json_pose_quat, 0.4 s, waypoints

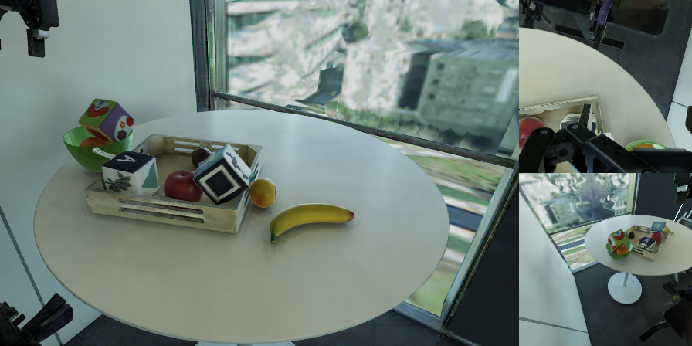R 379 181 300, -25 -4 -97, -25 97 3, 88. Camera 166 -416 398, 72 48 -50, 57 -82 3
{"arm": {"position": [0.379, 0.181, 0.300], "rotation": [0.126, 0.129, -0.984, 0.003], "gripper": 0.088}}

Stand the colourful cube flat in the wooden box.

{"arm": {"position": [0.412, 0.204, 0.280], "rotation": [0.051, 0.107, -0.993, 0.008]}}
